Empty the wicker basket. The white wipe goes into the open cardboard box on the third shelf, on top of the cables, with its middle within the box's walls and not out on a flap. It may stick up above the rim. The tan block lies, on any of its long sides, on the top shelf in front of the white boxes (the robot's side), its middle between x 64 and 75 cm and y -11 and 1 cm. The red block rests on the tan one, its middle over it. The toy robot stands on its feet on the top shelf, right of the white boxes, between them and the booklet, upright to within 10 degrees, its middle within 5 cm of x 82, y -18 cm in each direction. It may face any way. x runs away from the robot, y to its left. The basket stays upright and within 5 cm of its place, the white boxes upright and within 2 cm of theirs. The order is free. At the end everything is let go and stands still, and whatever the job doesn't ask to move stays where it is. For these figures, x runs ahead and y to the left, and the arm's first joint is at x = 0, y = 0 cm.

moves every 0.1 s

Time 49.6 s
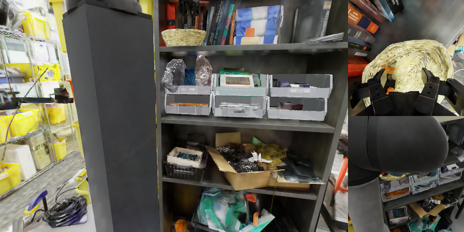C516 R515449481510589544546535418061

R435504523500510510500
R457503514500507506500
R476502508500504503500
R488501504
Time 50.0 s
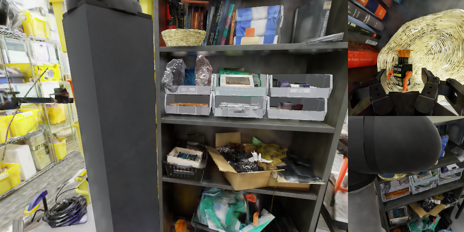C516 R503450485507590543538538416061

R494501502
R497501501
R498501501
hold
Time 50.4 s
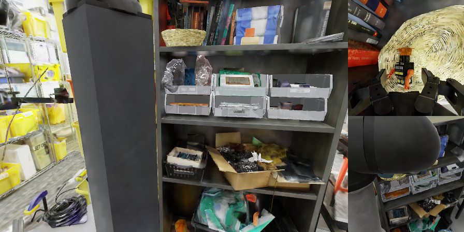C516 R502450486507590543537538415061

hold
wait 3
R502512505
R503525511499499501500
R504538518499499502500
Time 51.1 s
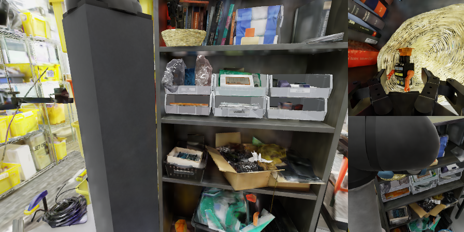C516 R502452487507590543537537415061

R504548523
R503545522
R502539519500500502500
R501527513
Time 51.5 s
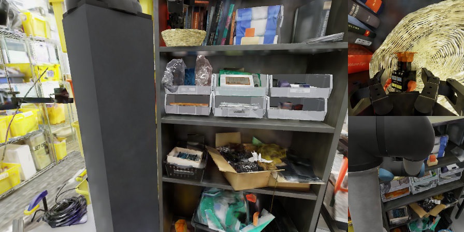C516 R503463492505590542537537415061

R501516508
R500508504
R500504502
hold
